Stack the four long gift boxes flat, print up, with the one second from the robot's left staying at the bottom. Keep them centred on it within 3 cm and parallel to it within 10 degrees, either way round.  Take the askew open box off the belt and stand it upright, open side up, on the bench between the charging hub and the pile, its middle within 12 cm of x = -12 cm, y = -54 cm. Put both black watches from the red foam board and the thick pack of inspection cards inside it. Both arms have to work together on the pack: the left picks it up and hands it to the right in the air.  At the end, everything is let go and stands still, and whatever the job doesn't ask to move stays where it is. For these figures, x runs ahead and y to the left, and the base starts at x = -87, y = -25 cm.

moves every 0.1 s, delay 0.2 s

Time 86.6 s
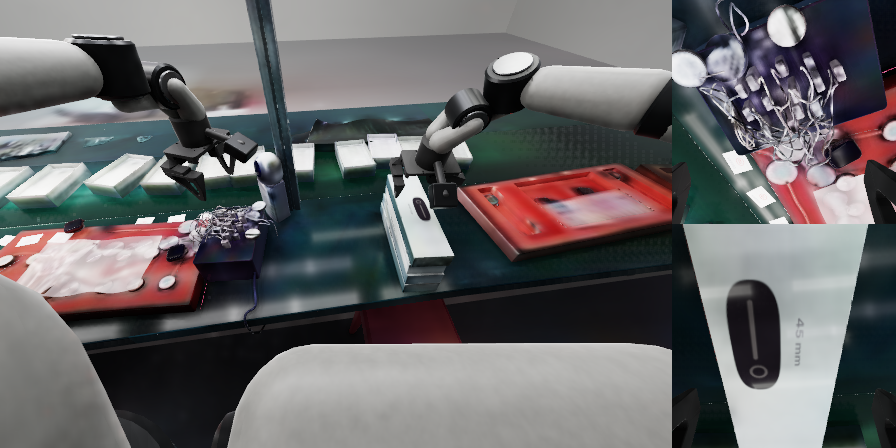C546 R542589357498598518400499496088e598520286 L437578352499600500470500405089e418508264

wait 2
R507500499500501499500e502497498
R526498498499504496500e505491492
R552495496498508493500e509482483
R579487493498513490500e512473472
R601479485498517488500e515467461
R614471473498521489500e516465451
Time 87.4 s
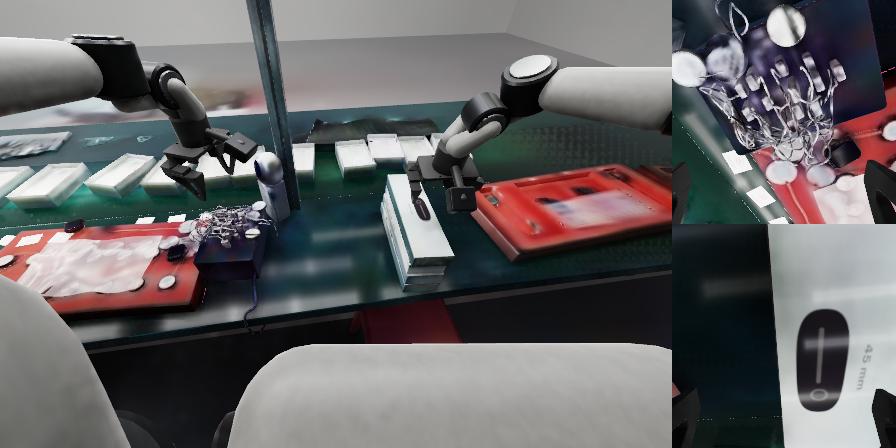C546 R566590352511599511401510508088e602514276 L437578352499600500470500405089e418508264

R622464459499525490500e514466442
R623460443500528492500e511469434
R616459427501530496500e508475427
R603463414502531500500e504483424
R586471405504531503500e499492423
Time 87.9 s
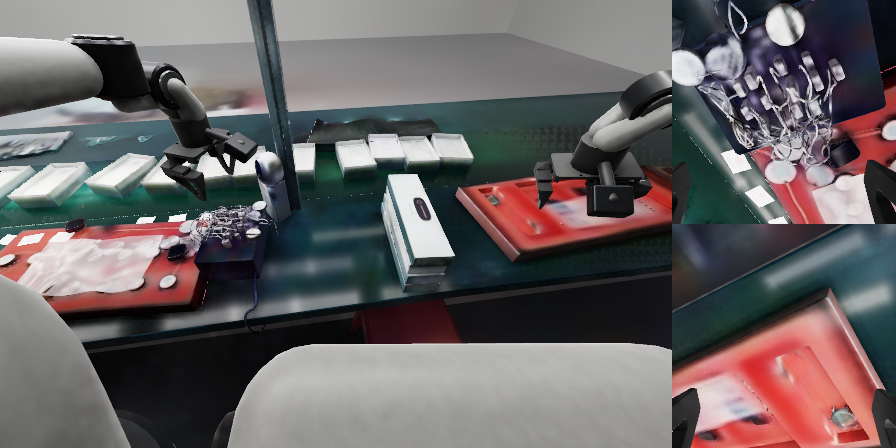C546 R620577327526596498414524545088e607503251 L437578352499600500470500405089e418508264

R568482401505529506500e496501425
R549492404506527509500e493509431
R533504410506524510500e489515440
R519514421506520510500e488519449
R509510445509516509500e490520458
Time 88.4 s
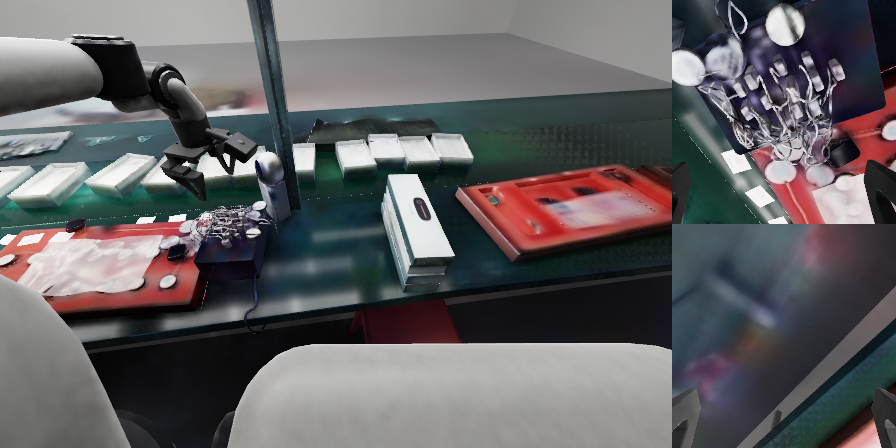C546 R651573277511599492443513581088e606502218 L437578352499600500470500405089e418508264

R503505467509511507500e492516471
R500505480505506504500e495509484
R500501494503502502500e498503494
hold
R500497504
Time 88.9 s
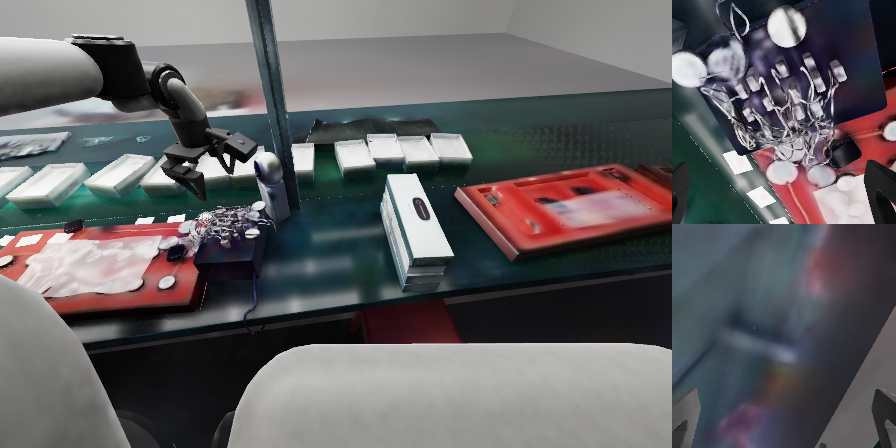C546 R653578258500600500458500591088e602509203 L437578352499600500470500405089e418508264

R500496505
R500496504
R500498503
R500498502
R500498502
hold
